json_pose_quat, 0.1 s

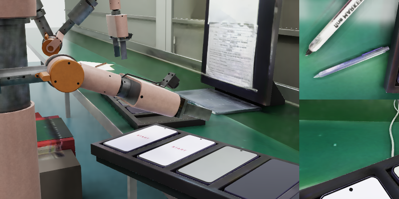R 368 -417 115, 94 0 -35, 0 -100 2, 78. L 463 384 128, 9 -1 -100, 2 -100 1, 78. Camera -8 -1112 330, 36 90 -24, 93 -37 0
{"right": {"position": [0.368, -0.417, 0.115], "rotation": [0.009, 0.822, 0.008, 0.570], "gripper": 0.078}, "left": {"position": [0.463, 0.384, 0.128], "rotation": [0.004, 0.999, 0.008, 0.046], "gripper": 0.078}}

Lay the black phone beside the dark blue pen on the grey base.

{"right": {"rotation": [0.008, 0.822, 0.008, 0.570]}, "left": {"position": [0.476, 0.323, 0.143], "rotation": [0.008, 0.993, -0.010, 0.120]}}
